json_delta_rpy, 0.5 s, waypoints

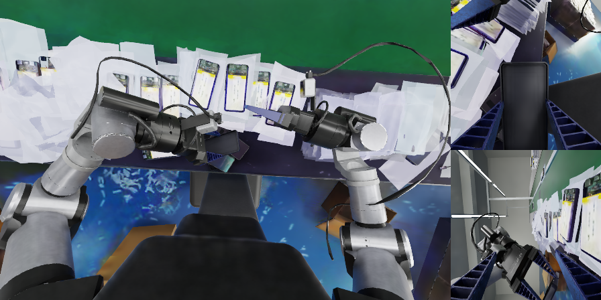R 304 -54 213, 30 95 -1, 1 -1 -100, 89. L 192 17 165, -23 -75 -62, -83 -18 52, 63. Camera 311 2 716, -23 -1 -97, 6 -100 -1

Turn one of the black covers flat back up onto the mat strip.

{"right": {"position": {"x": -2.8, "y": 3.6, "z": -0.2}, "rotation": {"roll": 0.1, "pitch": 0.1, "yaw": -0.1}, "grip": 0.87}, "left": {"position": {"x": 57.1, "y": -4.7, "z": 29.8}, "rotation": {"roll": -12.4, "pitch": 22.8, "yaw": 19.1}, "grip": 0.50}}
